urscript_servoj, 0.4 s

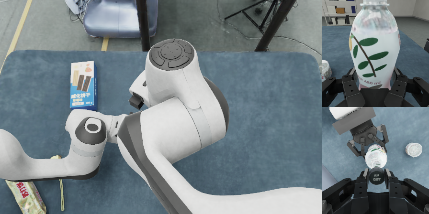R joints 16 -9 12 -133 2 123 -76, 423 -17 258, -1 -1 -100, 85 -53 0, 28. L joints 63 64 -65 -140 -27 153 83, 424 -13 81, -11 -94 -34, -99 11 1, 61. Camera 215 -7 867, 40 2 -92, 2 -100 -1
servoj([0.2809, -0.1584, 0.2151, -2.3176, 0.0421, 2.1519, -1.3267]) # right
rq_move(172) # right
servoj([1.1069, 1.1218, -1.1417, -2.4426, -0.4672, 2.6640, 1.4565]) # left
rq_move(73) # left

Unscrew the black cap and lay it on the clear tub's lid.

servoj([0.2728, -0.1343, 0.2025, -2.2936, 0.0331, 2.1559, -1.3412]) # right
rq_move(255) # right
rq_move(1) # left
